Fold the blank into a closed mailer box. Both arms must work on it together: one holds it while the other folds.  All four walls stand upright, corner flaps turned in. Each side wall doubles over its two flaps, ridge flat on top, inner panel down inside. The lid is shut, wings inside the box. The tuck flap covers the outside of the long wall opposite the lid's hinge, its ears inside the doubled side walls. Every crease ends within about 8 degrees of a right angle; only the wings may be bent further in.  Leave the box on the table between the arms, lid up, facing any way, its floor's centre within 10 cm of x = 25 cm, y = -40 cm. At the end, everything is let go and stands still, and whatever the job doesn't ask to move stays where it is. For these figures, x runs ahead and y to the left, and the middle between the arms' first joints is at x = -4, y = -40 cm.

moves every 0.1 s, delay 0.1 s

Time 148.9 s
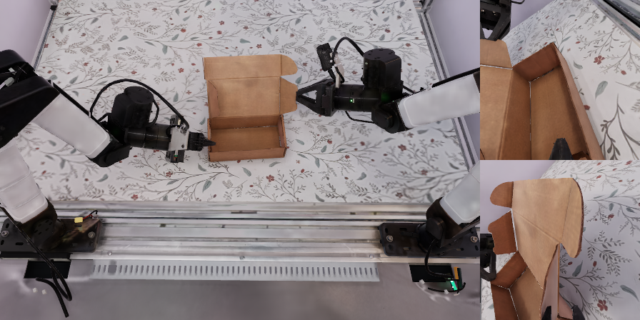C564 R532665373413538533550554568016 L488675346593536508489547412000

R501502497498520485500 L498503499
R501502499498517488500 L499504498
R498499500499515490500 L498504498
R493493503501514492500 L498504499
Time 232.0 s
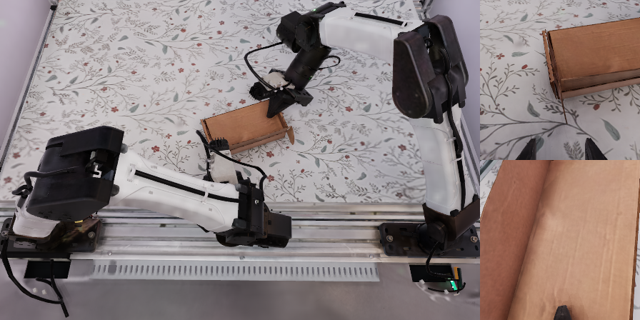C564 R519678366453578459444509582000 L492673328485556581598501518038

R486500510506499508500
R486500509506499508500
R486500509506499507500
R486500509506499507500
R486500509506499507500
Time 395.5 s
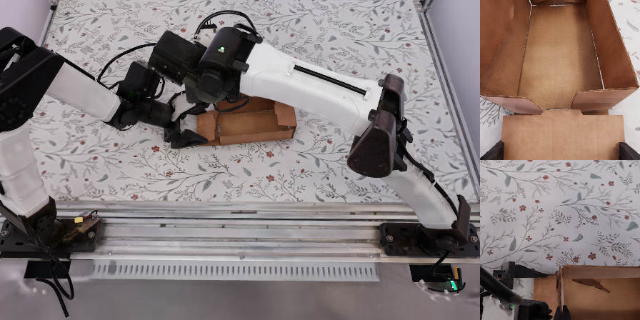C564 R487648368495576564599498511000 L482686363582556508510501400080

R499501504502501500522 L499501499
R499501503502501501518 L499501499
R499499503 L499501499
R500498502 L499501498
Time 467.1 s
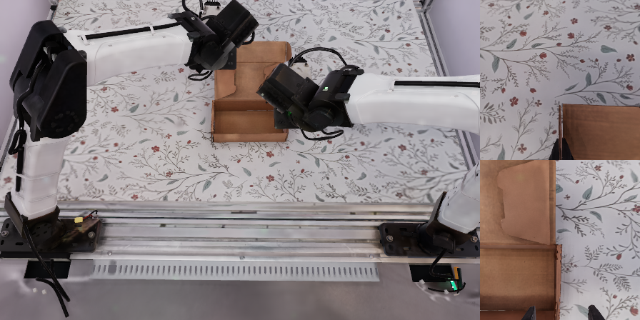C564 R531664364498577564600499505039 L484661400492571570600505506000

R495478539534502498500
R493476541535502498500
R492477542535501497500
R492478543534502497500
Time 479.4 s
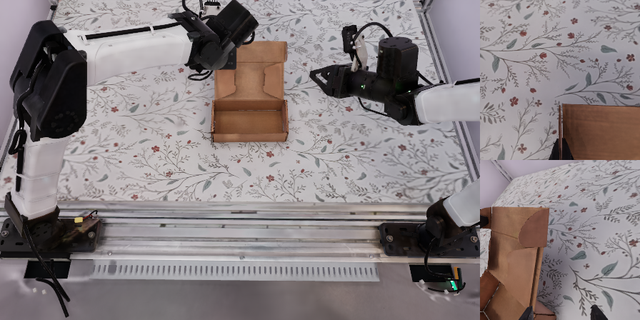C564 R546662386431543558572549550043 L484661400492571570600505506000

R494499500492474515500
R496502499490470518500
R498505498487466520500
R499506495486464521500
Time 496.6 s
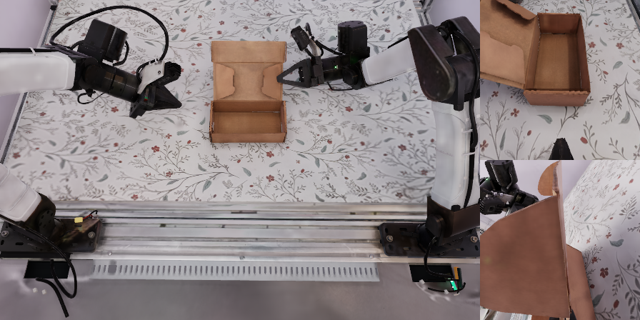C564 R523669388402510482498580559006 L468664363582557503504499400000

R501492490527502499500 L499502500
R500492490529501499500
R500494488530501499500
R499495487530501499500
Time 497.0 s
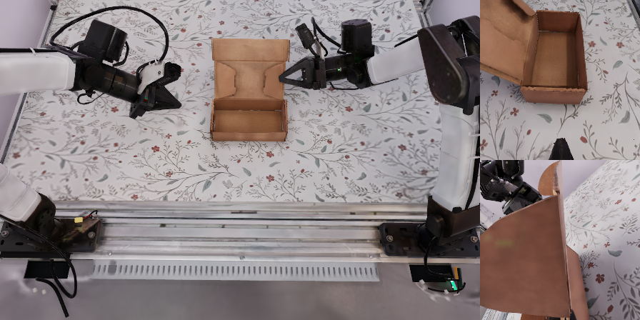C564 R524667386402513486498564577006 L468664363582558503504499400000

R498496486531501499500
R498496487531501499500
R498497491525501500500
R498498492524501500500
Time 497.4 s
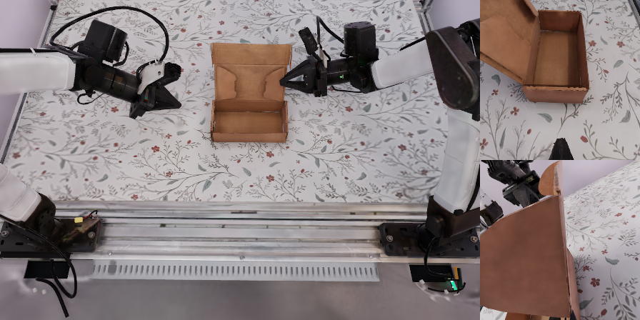C564 R525665383402516490498543590006 L468664363581558503504499400000

R498498492524501500500
R498499492521502499500
R499499492522502499500
R499500491523502499500
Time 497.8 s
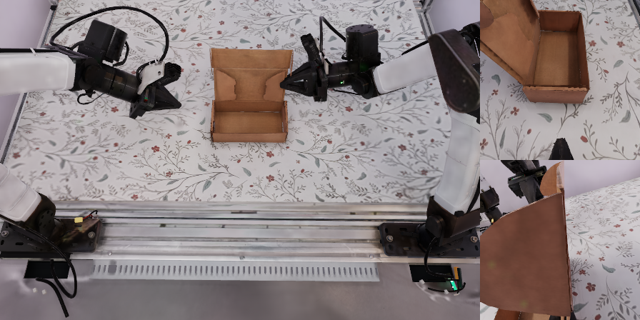C564 R524665381402517492496525597006 L468664363581558503504499400000

R499500493519502499500
R499501495514502499500
R499501498508502499500
R499501499505502499500
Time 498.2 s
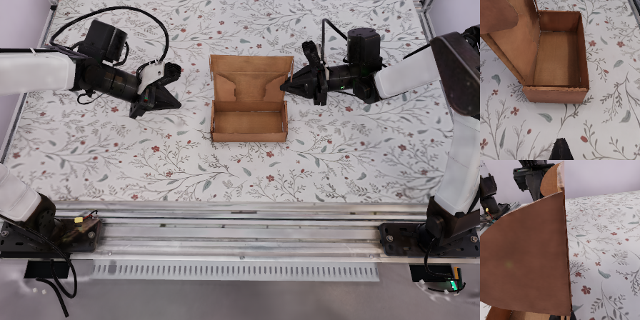C564 R524664379402517494496510599006 L468664363581558503504499400000

R499501498504502499500
R499501498503502499500
R499501498502502499500
hold
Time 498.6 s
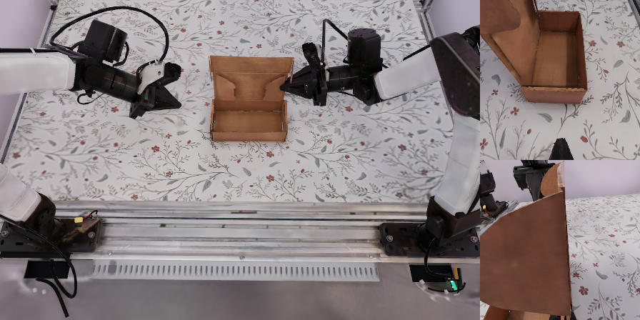C564 R524664379402518495496506600006 L468664363581558503504499400000

hold
hold
hold
hold
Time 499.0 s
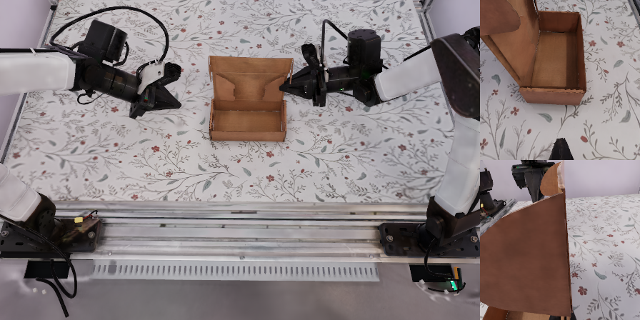C564 R524664379402518497497505600006 L468664363581558503504499400000

R501502497506500500500
R501502495513500500500
R501503492520500500500
R500503490524500500500
R500505490527500500500
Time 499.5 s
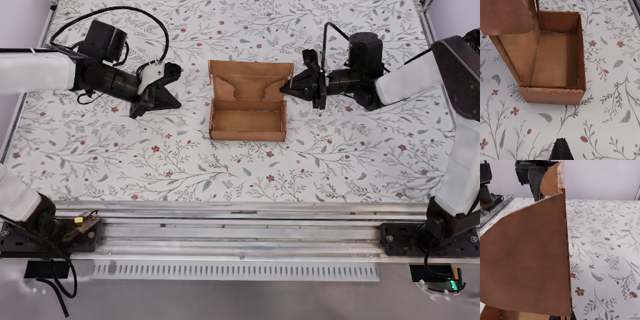C564 R524664377402518499498493600006 L468664363581558503504499400000

R500505490528500500500
R500506490528499500500
R501507491528500500500
R501508492528500500500
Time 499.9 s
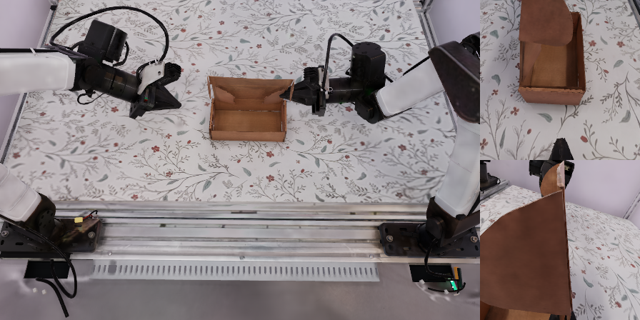C564 R524665374402517504498467594006 L468664363581558503504499400000

R501508493527500500500
R500506497519500500500
R500506498518499500500
R499507498519499500500
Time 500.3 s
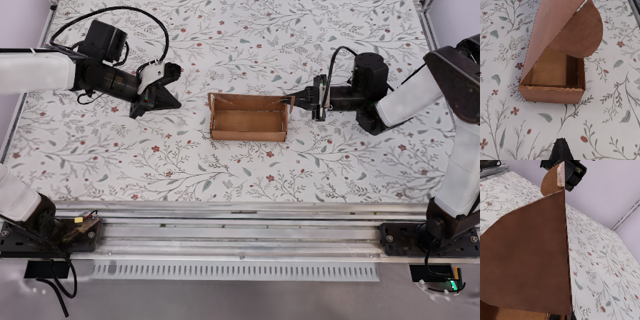C564 R525666371402516508498446584006 L468664363581558503504499400000

R500510496519499500500
R499512495519499500500
R499511496514499500500
R499508498509498501500
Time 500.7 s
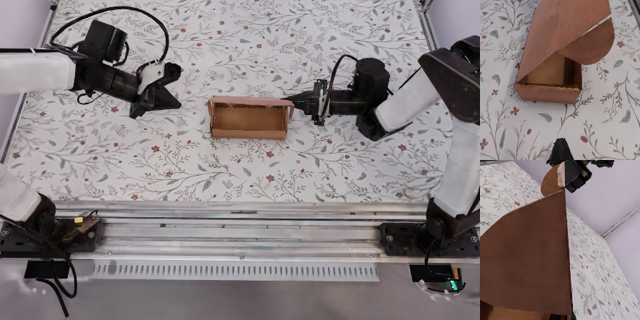C564 R525667370402514511498433574006 L468664363581558503504499400000

R499506499505498501500
R499505500
R499506499
R500506499
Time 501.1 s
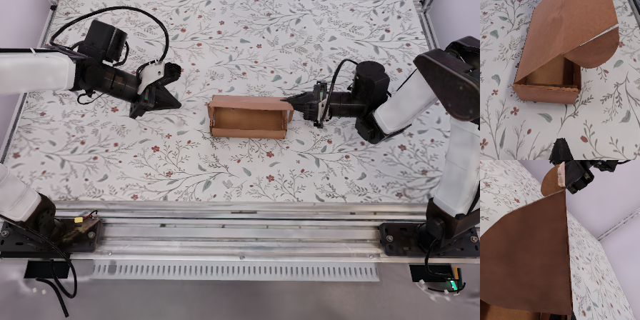C564 R525667370402513512499428569006 L468664363581558503504499400000

R500506499
R500503499
hold
hold
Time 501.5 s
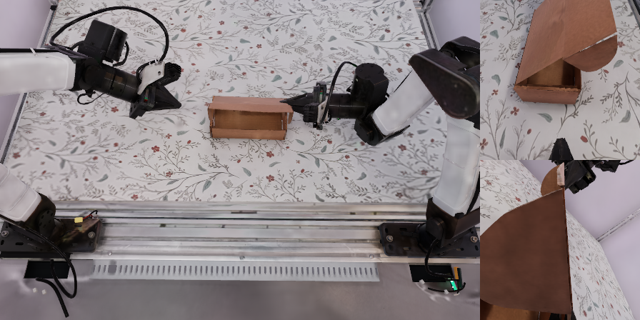C564 R524668370401513511499427569006 L468664363581558503504499400000

hold
hold
hold
hold
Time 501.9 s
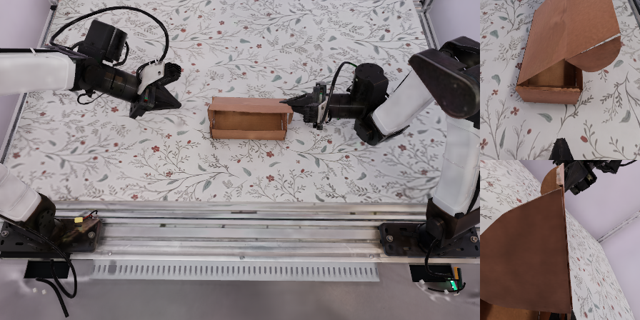C564 R524669370401513510498427569006 L468664363581558503504499400000

hold
hold
hold
R500501501499501499514 L511491505500501502500
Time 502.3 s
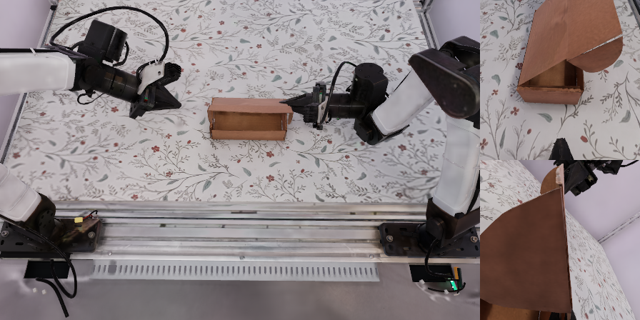C564 R524669369401513510497428569006 L468664363581558503504499400000

R500501501499501500513 L523483509500502505500
R500500501499501500510 L524481511500502505500
R500499502 L530479513499502507500
L528485511496501510500
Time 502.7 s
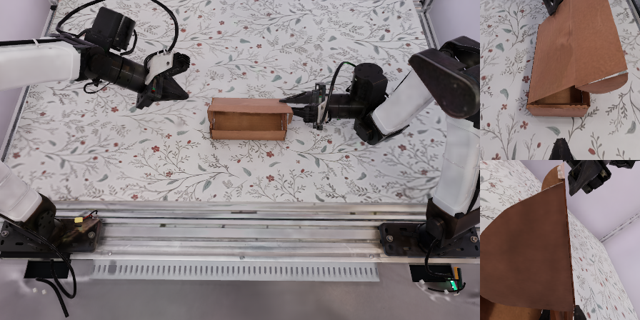C564 R524669369401513509497428570018 L473658366581559503502503400000

L523491509495500510500
R507497500 L529495507496500509500
R514496500 L532502504496499508500
R513496499 L527506504496499507500
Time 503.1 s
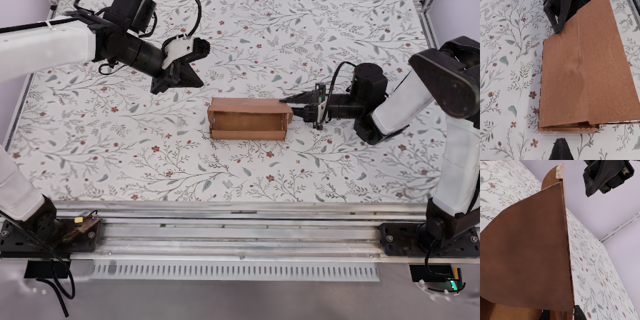C564 R524669369401513509497429570018 L482654370577563501499503400000

R517495497 L530510504497499505500
R516492494 L527512504497498504500
R516491492 L528512504498497503500
R513490493503498500500 L526508504
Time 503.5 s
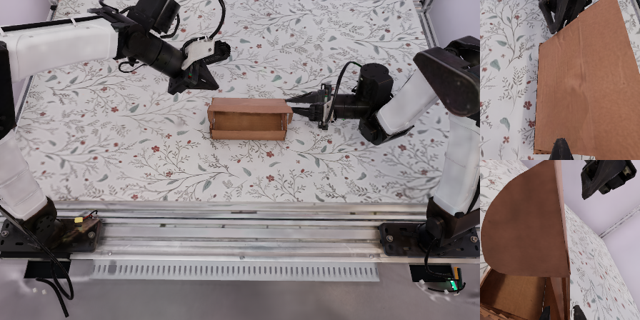C564 R528670370402514511498430572018 L490657370574567498498499400000

R514490493503498500500 L518506506
R515491492503498500500 L511503509502498499500
R517492492 L508503509503498499500
R513493493 L507503508
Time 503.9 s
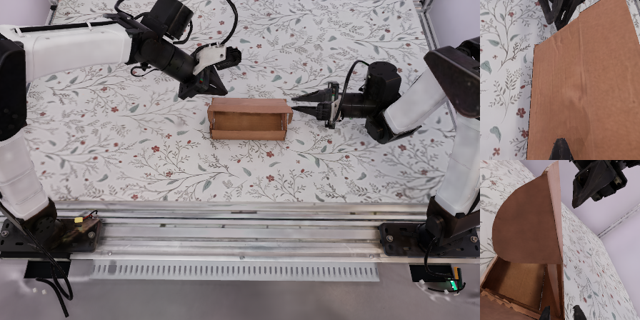C564 R532668370402513511499430571018 L494659369574568498499498400000

R511493493502498500500 L506503506
R510494492502497500500 L505504505
R512493491 L504505504
R513493492 L504505503
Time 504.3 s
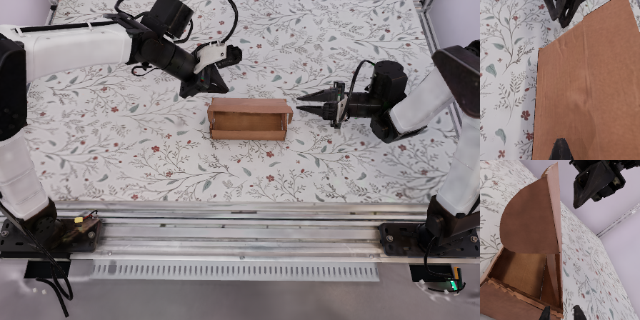C564 R535667370402513511498429571018 L494659370574567499499500400000

R513493492 L504505503
R509494492 L504504503
R506495492 L504501502
R504496492 L503498501
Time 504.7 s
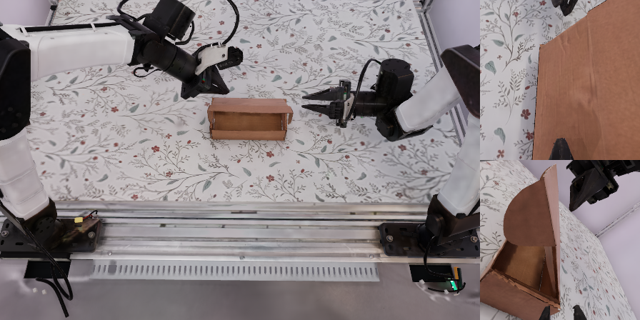C564 R537666370401513511498429570018 L494661371574568499500499400000

R503497492 L503495501
R503496492 L502495502
R503496494 L502495502
R502497497 L501496501
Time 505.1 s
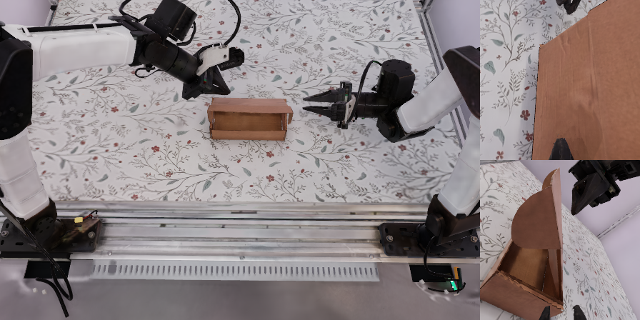C564 R538666368401513510497429570018 L495661371573568500500499400000

L500498500
hold
hold
hold
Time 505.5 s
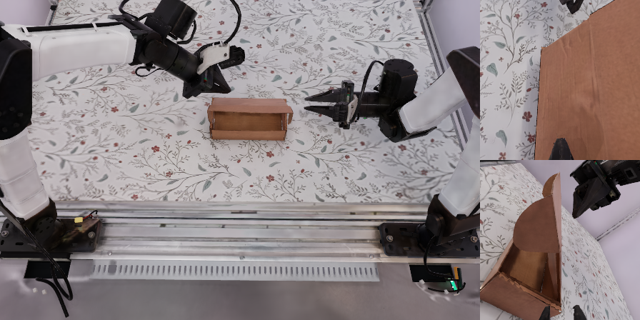C564 R538665368401513509497428569018 L495660371574568500500500400000

hold
L501502500
L502505500
L502509497
L501512494
L500516491
L497519488
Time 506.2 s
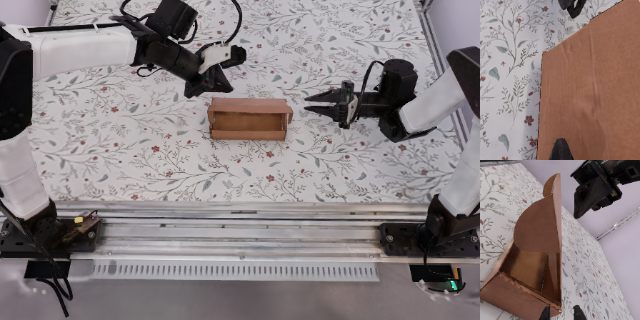C564 R538665368401513509497428569018 L496660371575566501500501400000

L496518489
L497515490
L497513491
L498512492
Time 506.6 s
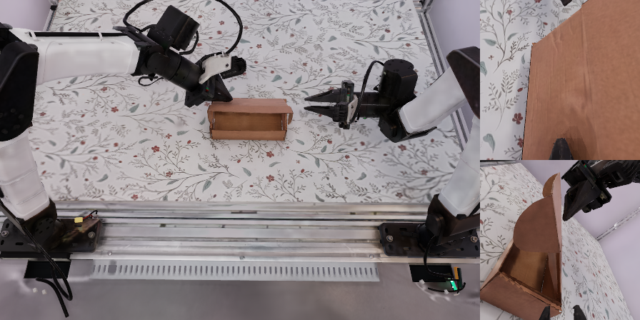C564 R538665368401513509497428569018 L496665369574567499499500400000

L497512491
L497512492
L497509493
L497509494
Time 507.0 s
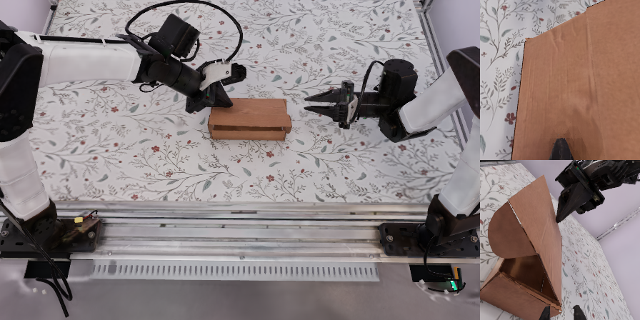C564 R538665368401513509497428569018 L496668367574567499499500400000

L497510495
L496511494
L496512494
L496511494
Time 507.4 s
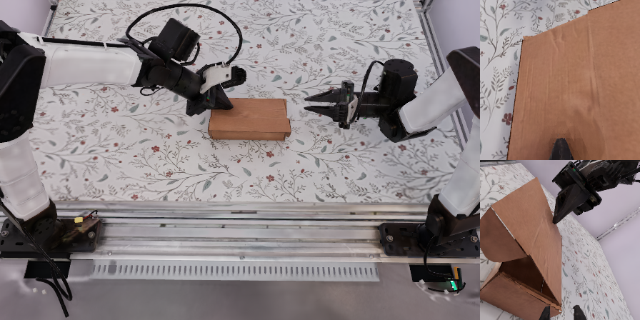C564 R538665368401513509497428569018 L496669366575567500499501400000

L496509495
L496508495
L496507496
L496508496
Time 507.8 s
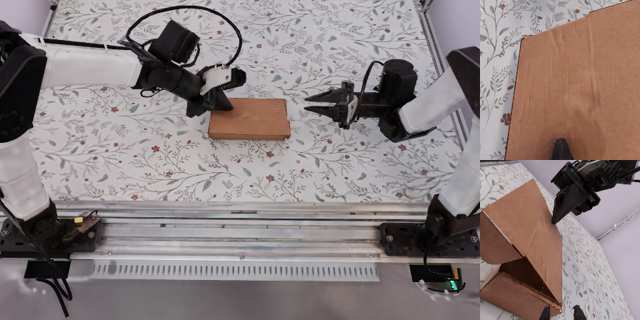C564 R538665368401513509497428569018 L497670366575566500500501400000

L496507495
L496507496
L497504497
L499501499
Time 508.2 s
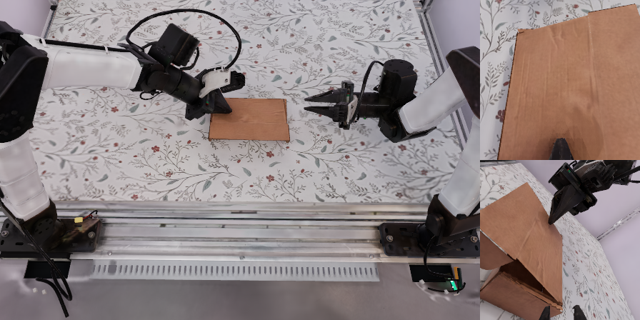C564 R538665368401513509497428570018 L496671365574567500500500400000

hold
hold
L500502499
L500505499
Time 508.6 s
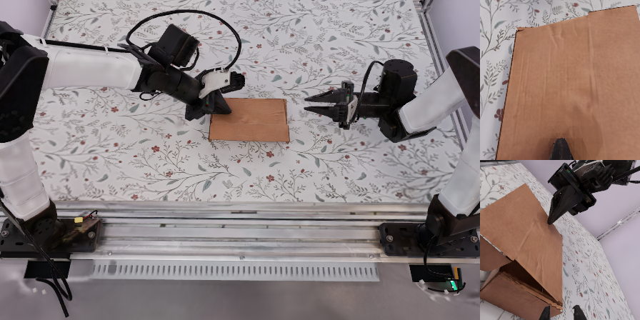C564 R538665368401513509497428570018 L496672365574567500500500400000

L500507499
L500508499
L500508500
L501509500
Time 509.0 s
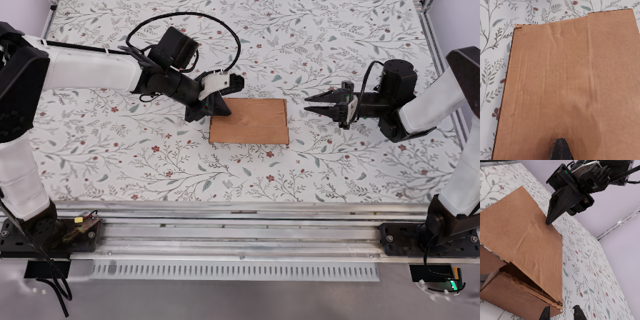C564 R538665368401513509497428570018 L495673364574567500500500400000

L501509500
L501510500
L500509500
L500509500
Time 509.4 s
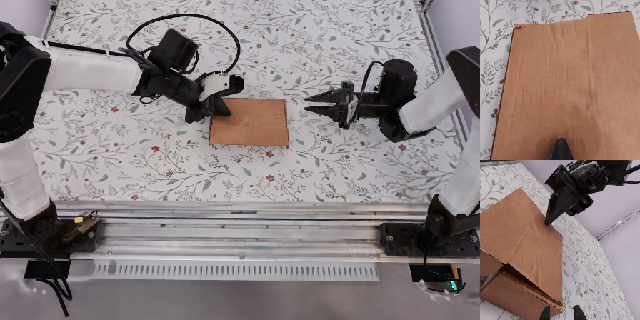C564 R538665368401513509497428570018 L495673364574567500500501400000

L500507500
L500507500
L500507500
L500507500
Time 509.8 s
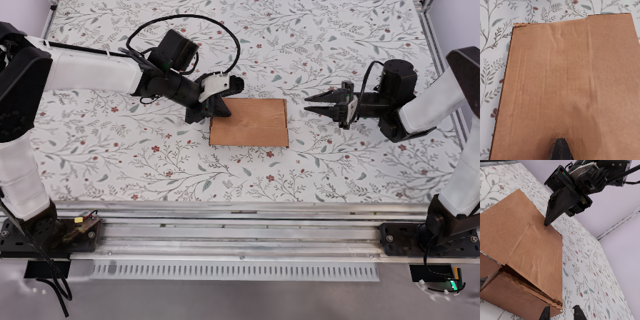C564 R538665368401513509497428570018 L496674364574567500500501400000

L500507500
L500504500
hold
hold
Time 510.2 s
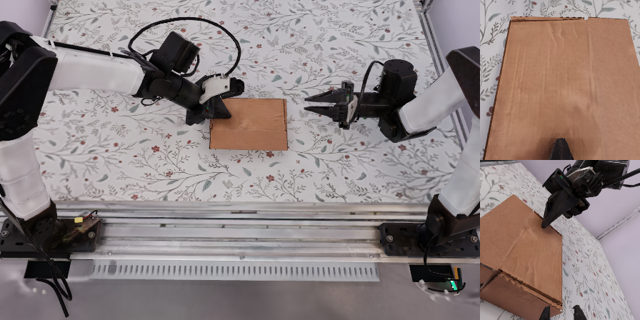C564 R538665368401513509497428570018 L495676364574568500500500400000

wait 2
L500500500
L500502500
L500503500
L500505500
L500505500
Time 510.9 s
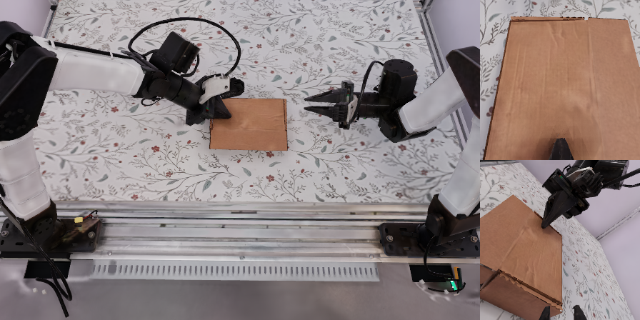C564 R538665368401513509497428569018 L496676364574567500500500400000

L500504500
L499504500
L499503499
L499503499
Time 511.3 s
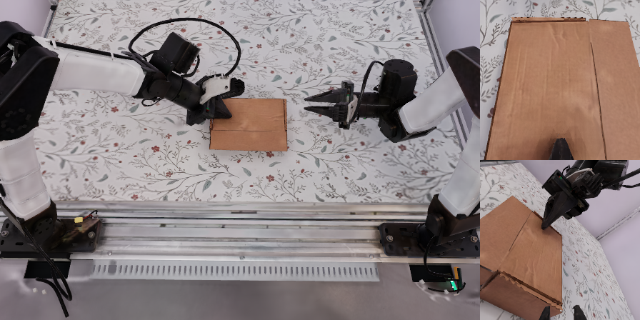C564 R538665368401513509497428569018 L496676365574567500500501400000

L499504499
L499503499
L499503498
L498503498
L499503498
L499503498
L498503498
L498503498
R504496496492509502482 L499503498
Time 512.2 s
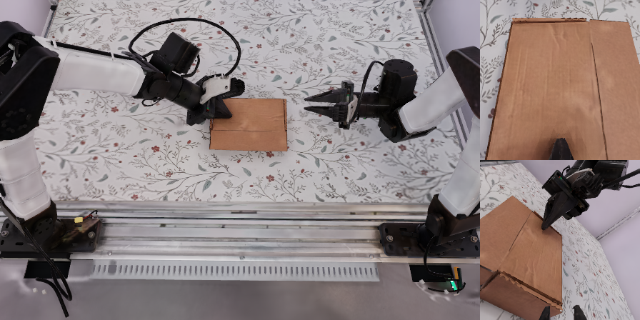C564 R538665368401513509497428569018 L496676365574567501500501400000

R508492492485518504482 L498503498
R511487489479526505490 L498503498
R511476495479530507500 L498503498
R509468499482531508500 L498503498
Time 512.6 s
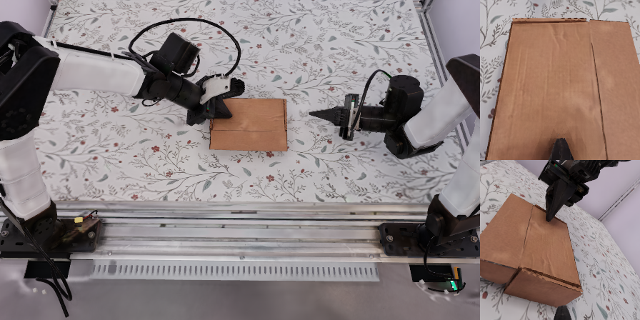C564 R542668363404517522509442581000 L496676365575567501500501400000

R510470500480533509500 L499503499
R509478499477534508500 L499503498
R508485497474535508500 L499503499
R505494499476531506500 L499503499
